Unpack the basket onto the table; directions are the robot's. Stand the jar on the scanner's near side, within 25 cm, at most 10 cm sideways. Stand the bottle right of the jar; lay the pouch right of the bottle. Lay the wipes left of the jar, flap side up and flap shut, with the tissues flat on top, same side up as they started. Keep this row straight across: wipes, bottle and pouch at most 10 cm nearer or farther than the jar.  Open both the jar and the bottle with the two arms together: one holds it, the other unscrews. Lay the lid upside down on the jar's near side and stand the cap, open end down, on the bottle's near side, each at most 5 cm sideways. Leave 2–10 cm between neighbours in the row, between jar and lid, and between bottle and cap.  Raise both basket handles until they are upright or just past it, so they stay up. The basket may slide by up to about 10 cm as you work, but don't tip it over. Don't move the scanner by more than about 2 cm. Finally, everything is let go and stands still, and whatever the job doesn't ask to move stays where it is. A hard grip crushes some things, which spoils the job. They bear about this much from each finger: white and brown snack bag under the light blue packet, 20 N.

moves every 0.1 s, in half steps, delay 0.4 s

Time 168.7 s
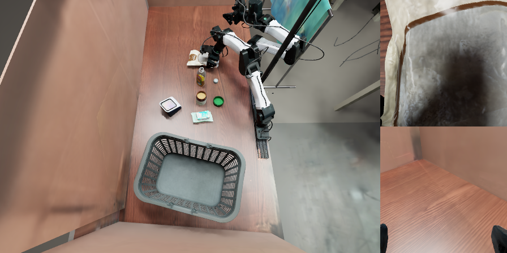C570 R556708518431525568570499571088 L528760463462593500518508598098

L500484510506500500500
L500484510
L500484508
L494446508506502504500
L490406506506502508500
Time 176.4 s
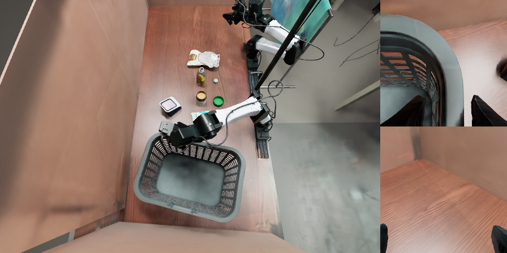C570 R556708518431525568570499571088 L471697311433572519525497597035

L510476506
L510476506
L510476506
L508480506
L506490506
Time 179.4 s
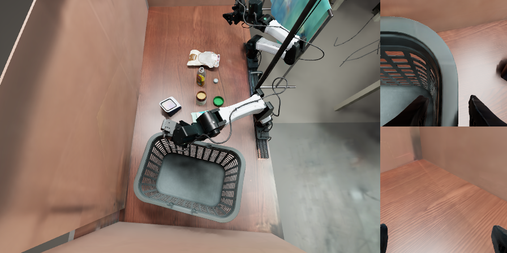C570 R556708518431525568570499571088 L473695311432571518524499597029

L498500498500500500493
L498500498500500500493
L498500500500500500493
L498500498500500500494
L498500498500500500495
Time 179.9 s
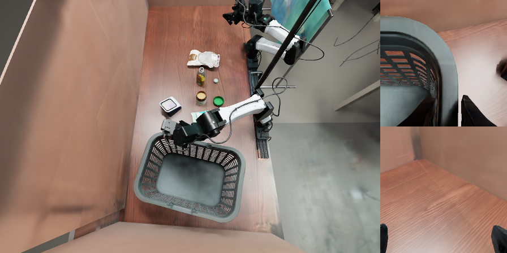C570 R556708518431525568570499571088 L473696311432571518524499597016

L498500498500500500495
L500500498500500500506
hold
hold
hold
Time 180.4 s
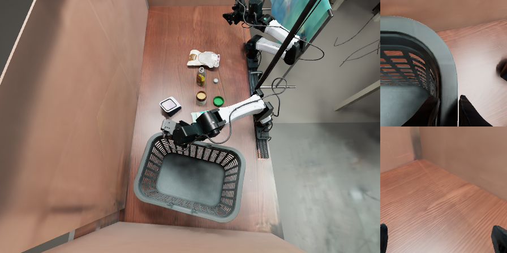C570 R556708518431525568570499571088 L473696311432571518524499597015

L500496500502500506500
L500490500502500512500
L504482504507500524500
L516474505511502530500
L524464507513502538500
L528454507516502543500
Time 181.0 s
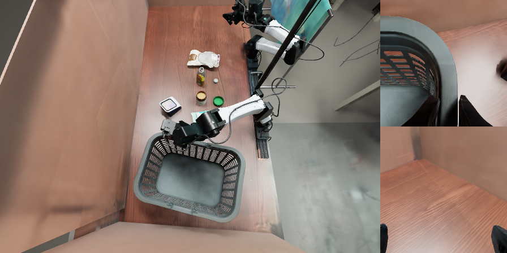C570 R556708518431525568570499571088 L471696311430569518524500597015

L536448507518502547500
L542446506520502547500
L544448504520502545500
L546450504520502541500
L546456504519502533500
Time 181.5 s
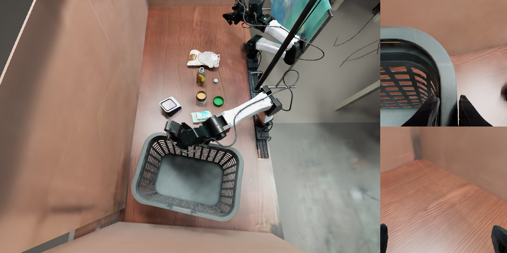C570 R556708518431525568570499571088 L471692310414546521524502597015

L544460504517502527500
L538466505515502515500
L532470505512500508500
L528472505510500504520
L526472505508500504520
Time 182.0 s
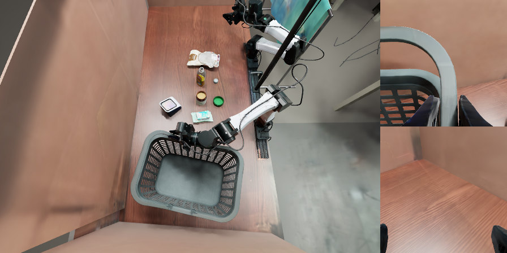C570 R556708518431525568570499571088 L474687310404517524525503597015

L526472505504500504511
L522476507
L518480507
L510494506
L516488501
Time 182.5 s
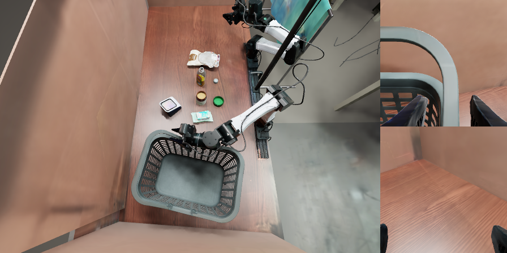C570 R556708518431525568570499571088 L475686309404514525525498597034

L524476497500496498500
L529474519494484500495
L528476541488474502495
L518498559482458501492
L507512568480446499492
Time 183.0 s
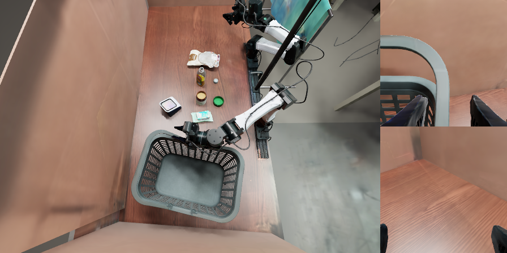C570 R556708518431525568570499571088 L479682310404513525525497597034

L496524544478436497492
L489528516476426495492
L475532479476422491492
L469534461476420489492
L460538443475418487494
